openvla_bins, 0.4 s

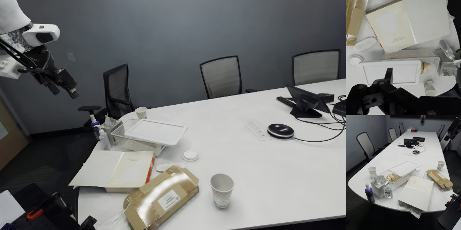R -348 -63 558, 16 67 72, -91 -19 37, 88. Camera 653, -12 -88 -47

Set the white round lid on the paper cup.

158 139 144 123 113 119 255
